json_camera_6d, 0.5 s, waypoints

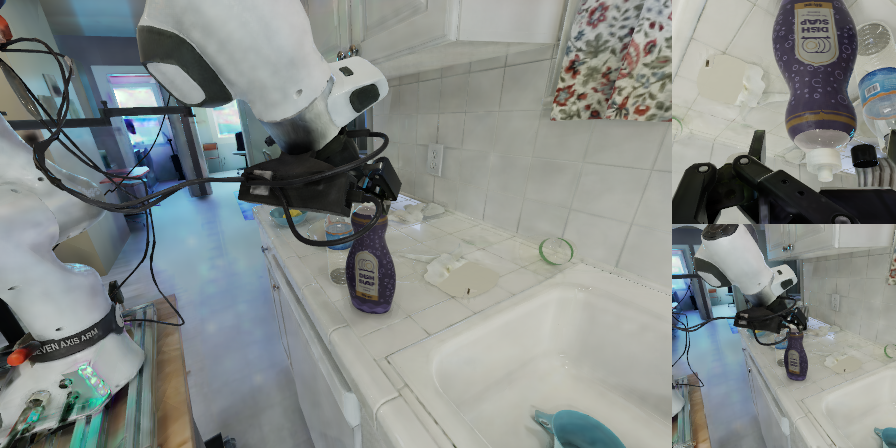R 39 -27 444, 39 48 78, -85 -12 51, 88. Camera 376, -7 -92 -38
{"arm": {"position": [0.039, -0.027, 0.444], "rotation": [-0.340, 0.867, -0.365, -0.854, -0.121, 0.506], "gripper": 0.088}}

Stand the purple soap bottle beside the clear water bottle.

{"arm": {"position": [0.030, -0.046, 0.433], "rotation": [-0.354, 0.866, -0.354, -0.856, -0.148, 0.496], "gripper": 0.088}}
